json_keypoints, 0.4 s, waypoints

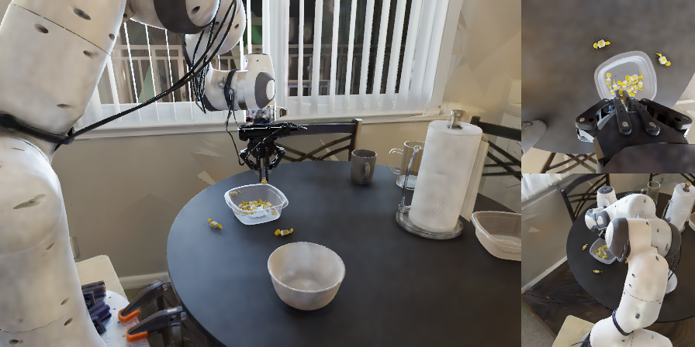R 585 287 121, 4 -4 -100, -85 53 -6, 14. Camera 46 -503 541, 51 76 -39, 83 -56 0
{"arm": {"points": [580.3, 292.1, 241.2, 599.5, 277.8, 122.4, 570.6, 295.9, 120.4]}}

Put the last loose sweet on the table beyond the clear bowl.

{"arm": {"points": [672.1, 319.0, 219.2, 698.7, 306.4, 102.5, 680.8, 314.5, 99.2]}}
